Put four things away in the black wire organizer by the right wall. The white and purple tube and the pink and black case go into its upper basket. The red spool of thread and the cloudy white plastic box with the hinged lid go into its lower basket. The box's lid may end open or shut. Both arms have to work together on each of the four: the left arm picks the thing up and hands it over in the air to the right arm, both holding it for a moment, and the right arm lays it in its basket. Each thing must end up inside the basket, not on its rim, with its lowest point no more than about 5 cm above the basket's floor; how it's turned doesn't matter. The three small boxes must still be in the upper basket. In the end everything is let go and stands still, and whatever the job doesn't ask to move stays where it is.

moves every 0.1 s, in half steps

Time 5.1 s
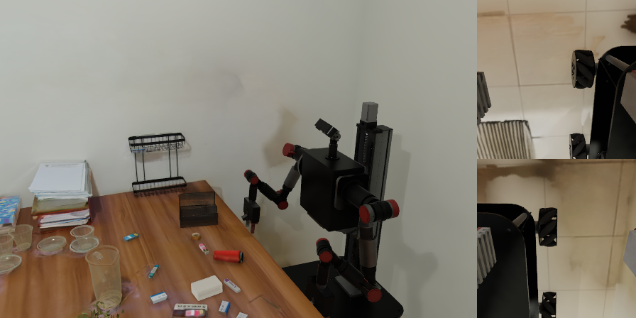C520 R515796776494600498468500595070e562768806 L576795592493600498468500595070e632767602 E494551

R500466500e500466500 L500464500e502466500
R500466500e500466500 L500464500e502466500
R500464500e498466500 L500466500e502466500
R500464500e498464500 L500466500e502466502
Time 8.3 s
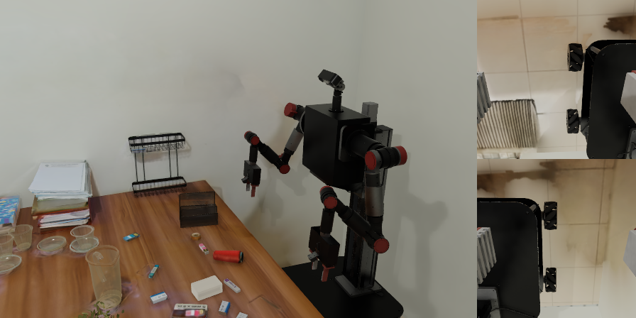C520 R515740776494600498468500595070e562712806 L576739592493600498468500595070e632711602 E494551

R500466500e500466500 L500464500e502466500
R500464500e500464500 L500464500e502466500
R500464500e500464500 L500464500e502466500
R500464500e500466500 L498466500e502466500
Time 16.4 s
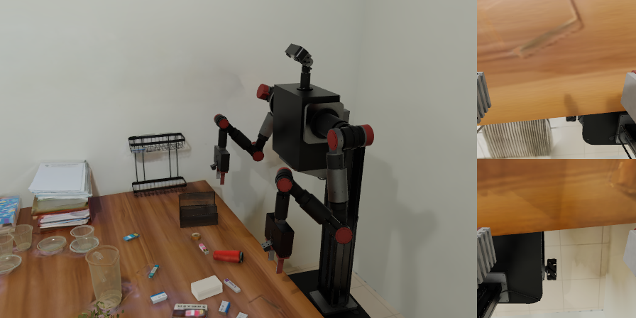C520 R475710746493600498471500596070e523683774 L530709560493600498472500596070e587681568 E494551

B517507498
B517507498
B517507498
B517507498
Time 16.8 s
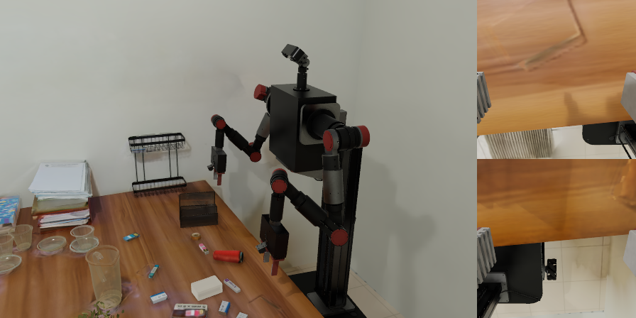C520 R471710744493600498471500596070e519683772 L526709557493600498472500596070e583681565 E494551

B517507498
B517507498
B517507498
B517507498
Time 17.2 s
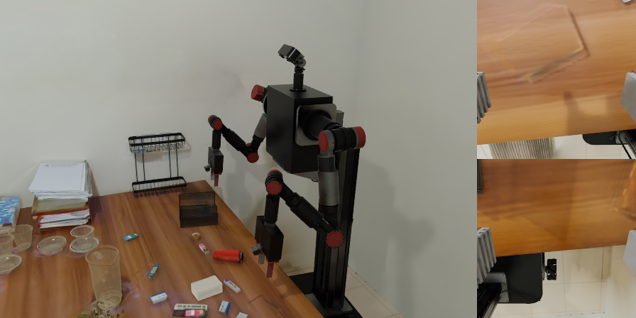C520 R468710741493600498472500596070e516683769 L521709555493600498472500596070e578681562 E494551

B517507498
B517507498
B517507498
B517507498
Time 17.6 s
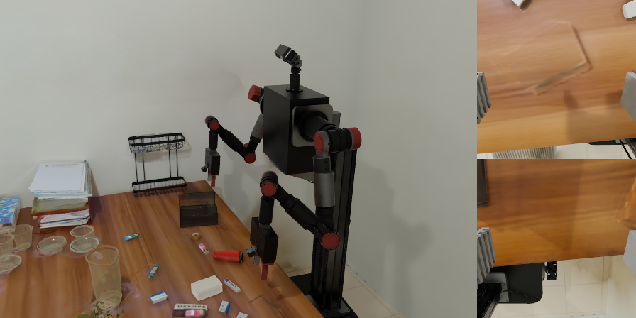C520 R464710739493600498472500596070e512683766 L517709552493600498473500596070e574681559 E494551

B517507498
B517507498
B517507498
B517507498
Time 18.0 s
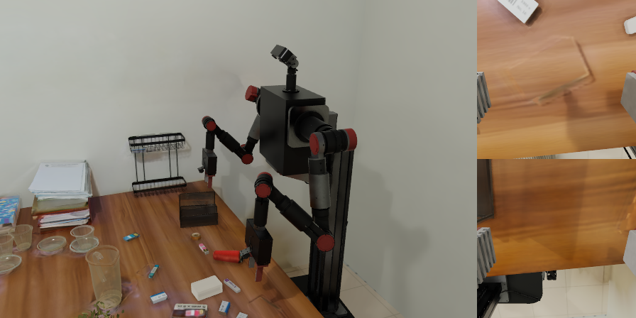C520 R460710736493600498473500596070e509683764 L513709549493600498473500596070e569681556 E494551

B517508498
B517508498
B517507498
B513505499
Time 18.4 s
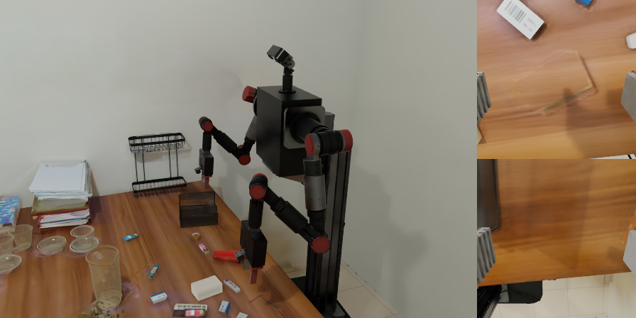C520 R457710734493600498473500596070e505683761 L508709546493600498474500596070e565681554 E494551

B508503499
hold
hold
hold
hold
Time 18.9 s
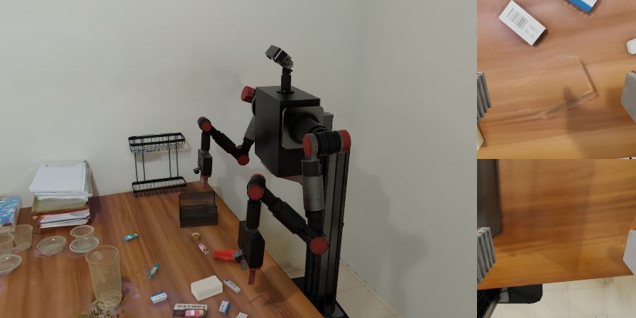C520 R456710733493600498473500596070e504683760 L507709546493600498474500596070e564681553 E494551

L488500520502508502472
L479498539502518502472
L466498571501530504481
L451498599501540506493
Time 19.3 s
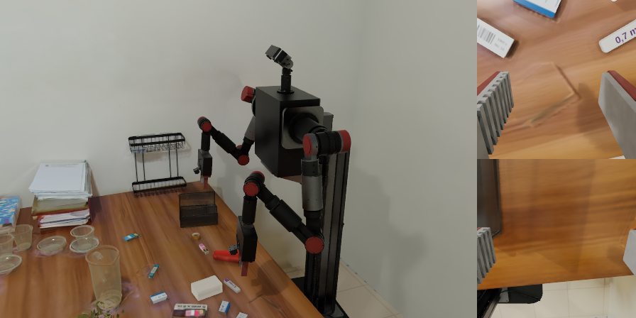C520 R456710733493600498473500596070e504683760 L502709558491600500491499600045e560682555 E494551

L444498612503546507500
L441498620503550505500
L439496621503550507500
L439496621503550507500
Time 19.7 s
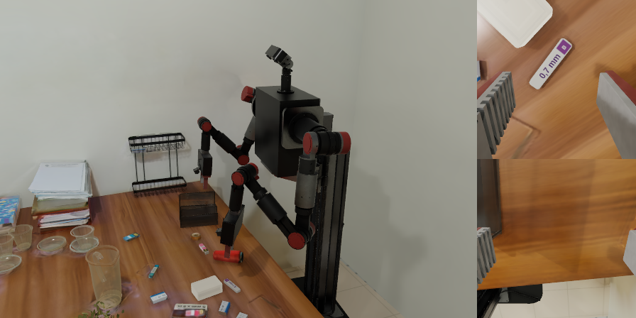C520 R456710733493600498473500596070e504683760 L489709584488599507528497596044e548681561 E494551

L441496622503550507500
L439496623503550507500
L439496623503548507500
L439498620503548507500
